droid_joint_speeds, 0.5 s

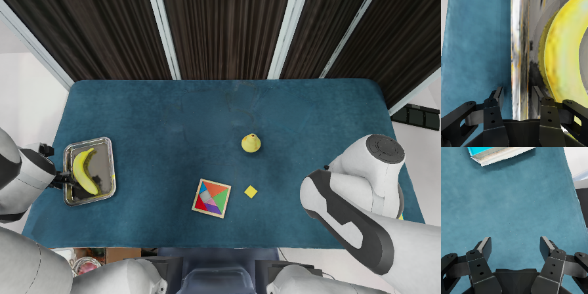R joints -9 -28 -6 -174 -6 145 58, 285 -320 141, -2 -1 -100, -93 38 1, 65. L joints 24 21 19 -144 -22 163 0, 316 577 22, 0 0 -100, 30 -95 0, 38. Camera 104 -12 877, 40 1 -92, 3 -100 0

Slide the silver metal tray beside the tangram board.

[0.33, 0.04, 0.08, 0.01, 0.09, 0.04, 0.50, 0.33, 0.00, 0.00, 0.00, 0.00, -0.01, 0.00, 0.00, 1.00]
